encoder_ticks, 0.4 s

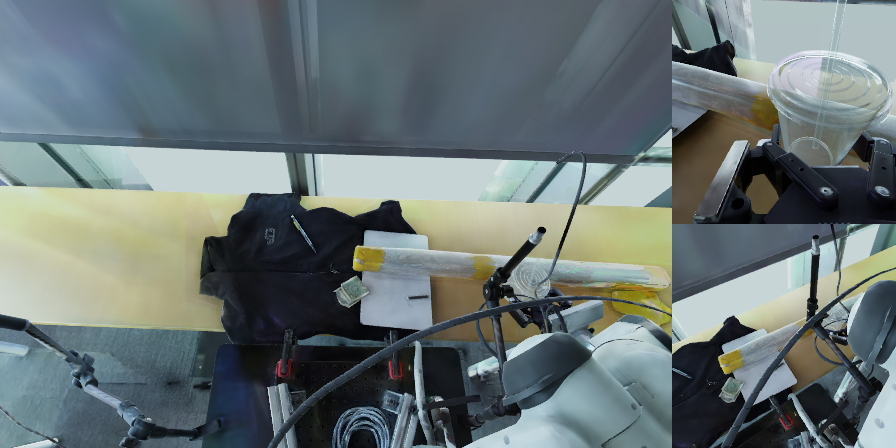R joints -59 61 -1 -89 87 111 31, 512 -459 98, 86 35 -37, 38 -92 1, 75. Camera 145 13 1029, 50 3 -87, 6 -100 0
1379,2741,2032,1030,3037,3316,2404,75

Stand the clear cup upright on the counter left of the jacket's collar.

1385,2727,2028,1014,3031,3327,2409,75
